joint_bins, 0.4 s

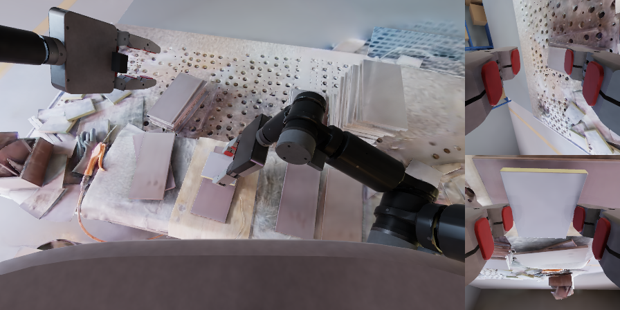R joints -64 112 -150 76 16 -81 -8, 403 38 68, 13 43 -90, -96 29 0, 89. L joints -56 57 80 -114 0 5 -44, 608 236 320, 67 -31 -67, -60 29 -74, 74. Torso joints 142. Base. Camera 79 -3 760, 47 1 -88, 0 -100 -1

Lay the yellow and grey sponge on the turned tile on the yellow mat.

121 126 127 114 124 146 123 214 128 128 128 128 128 128 128 185 128 128 128 128
